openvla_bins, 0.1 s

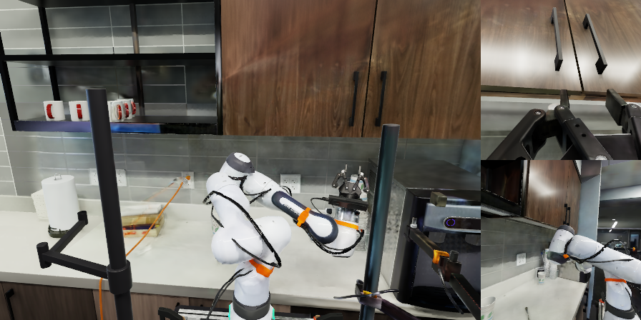R 447 31 1133, 23 -94 27, 94 14 -30, 46. Camera 827, 0 -97 -26

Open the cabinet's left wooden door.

129 108 123 126 125 128 131
